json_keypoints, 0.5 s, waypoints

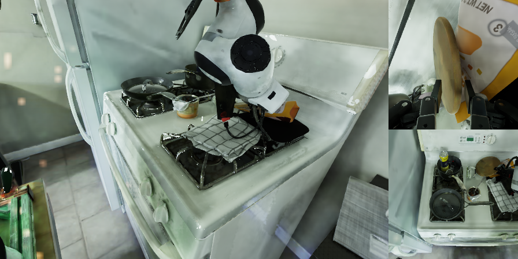R 768 -16 82, 72 38 -59, -33 -57 -76, 34. Camera 231 -365 341, 53 66 -53, 79 -61 4
{"arm": {"points": [681.9, -61.1, 152.3, 776.6, -0.8, 102.1, 758.9, -31.4, 61.1]}}

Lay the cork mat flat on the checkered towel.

{"arm": {"points": [682.8, -59.7, 152.1, 772.3, -9.7, 88.8, 765.6, -21.0, 73.7]}}
